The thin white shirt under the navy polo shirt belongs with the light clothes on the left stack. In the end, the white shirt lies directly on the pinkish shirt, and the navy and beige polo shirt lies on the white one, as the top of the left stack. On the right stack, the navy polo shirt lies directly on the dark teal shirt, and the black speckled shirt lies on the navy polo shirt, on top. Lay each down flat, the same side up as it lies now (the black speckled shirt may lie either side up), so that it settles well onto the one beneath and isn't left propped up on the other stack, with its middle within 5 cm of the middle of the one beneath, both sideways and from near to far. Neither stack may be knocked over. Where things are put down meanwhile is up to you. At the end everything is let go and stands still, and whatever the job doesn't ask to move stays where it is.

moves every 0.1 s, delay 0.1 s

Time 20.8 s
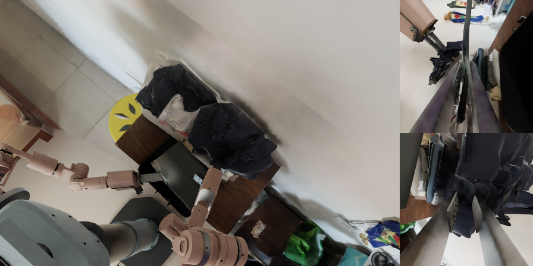C577 R513831298529560575522420555021e512715234 L461863291599492510509599492009e320841309

L431515551509489499491e455487516
L420508553510489498491e451482518
L413500551511491497491e450477520
L412492547513492497491e452473521
L417484540513494496491e457471520
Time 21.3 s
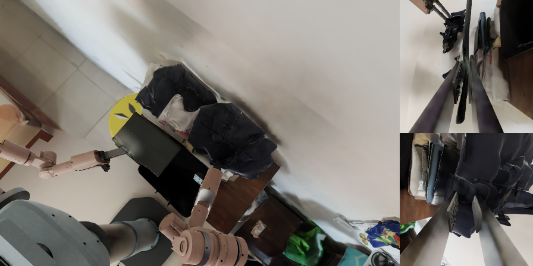C577 R513831298529560575522420555021e512715234 L426867316595485526514599509009e299834317

L426480532511496496491e463471518
L438479525510498497491e470473517
L454481517507499498491e479479513
L473488509504500499491e488487508
L489496503e496495503
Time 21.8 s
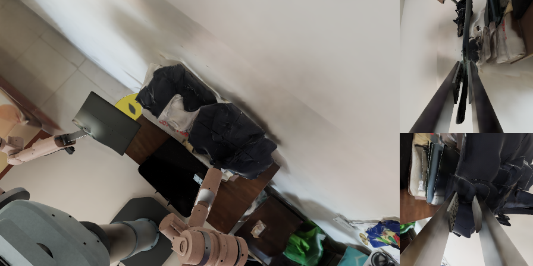C577 R513831298529560575522420555021e512715234 L391856332592473529519594529009e282821326

L498499500
hold
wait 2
R500506502
R499512503501501500490
R499515503e520525502
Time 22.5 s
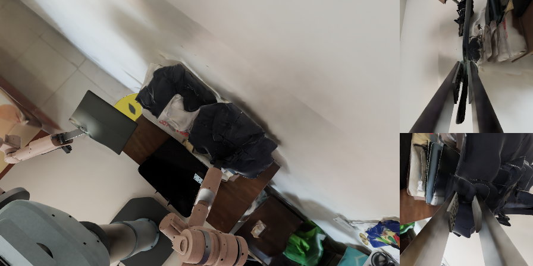C577 R514832299530559575522419555020e513717234 L388855332592472528519593530009e280819326

R498516502e526527499
R500515502500502501490
R499515502
R499514503500501500490e516525500
R498514503e520527497
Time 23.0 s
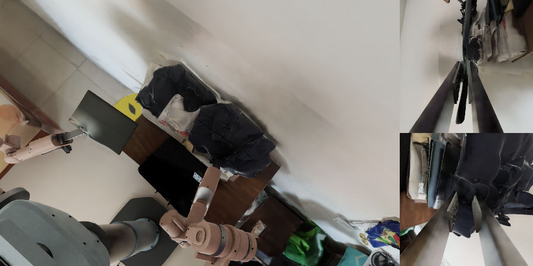C577 R513839300531558575522419554020e519728236 L388855332592472528519593530009e280819326

R500515502501502502490
R499515503500502501490
R499515503
R499515502e511526498
R499514503501501500490e514528496
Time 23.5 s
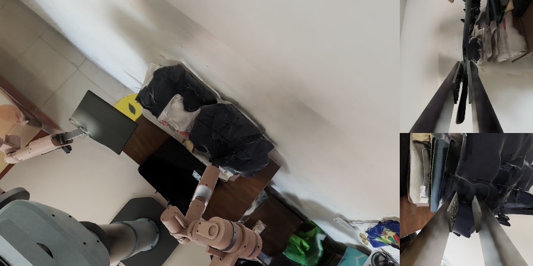C577 R512846302532558575523419554020e524738237 L388855332592472528519593530009e280819326

R500511501
R499512502
R499513504
R499513503e507520497
R499513503e509521495
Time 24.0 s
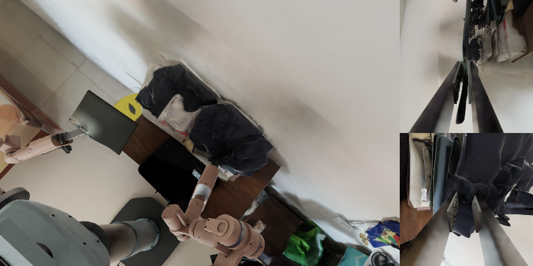C577 R512852304533558575524418552020e527748236 L388855332592472528519593530009e280819326

R500513503
R500508501
R499504500
Re506508496
Re507509495
